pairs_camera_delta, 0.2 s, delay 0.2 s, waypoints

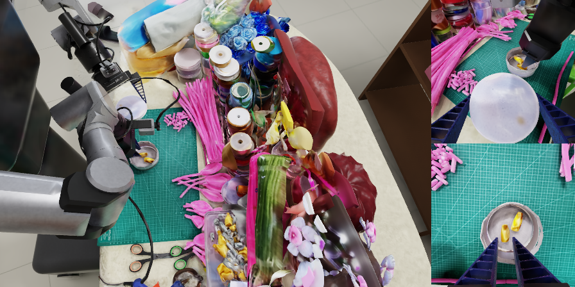R -240 26 934, 29 38 88, 16 89 -43, 24. L -267 -109 945, 55 82 15, -78 57 -26, 97. Camera 886, -2 -44 -90

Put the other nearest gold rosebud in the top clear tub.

R: position x=-3 y=+2 z=+1 rotation rx=+0.1 ry=-0.1 rz=+0.1 grip=-1 | L: position x=+0 y=+0 z=+0 rotation rx=-0.1 ry=-0.3 rz=-0.3 grip=-40
